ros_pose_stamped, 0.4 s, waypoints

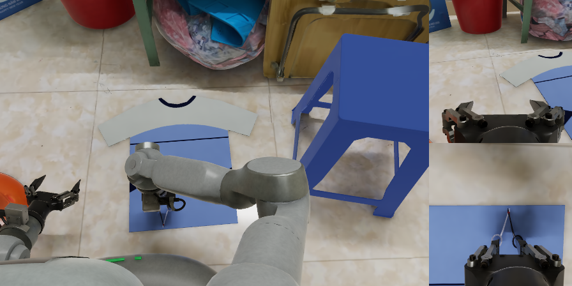R 381 -48 16, -1 -1 -100, -5 100 -1, 28. L 435 214 138, 82 -13 -56, -17 -99 -2, 97. Camera 24 -187 1167, 44 -2 -90, -4 -100 0
right_pose: {position: {x: 0.3815, y: -0.0485, z: 0.0157}, orientation: {x: 0.024, y: -1.000, z: 0.004, w: 0.003}}
right_gripper: {position: 0.0283}
left_pose: {position: {x: 0.4348, y: 0.2143, z: 0.1378}, orientation: {x: 0.879, y: -0.078, z: 0.469, w: 0.032}}
left_gripper: {position: 0.0966}

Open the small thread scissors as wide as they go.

right_pose: {position: {x: 0.3822, y: -0.0472, z: 0.0139}, orientation: {x: 0.024, y: -1.000, z: 0.002, w: 0.003}}
right_gripper: {position: 0.0073}
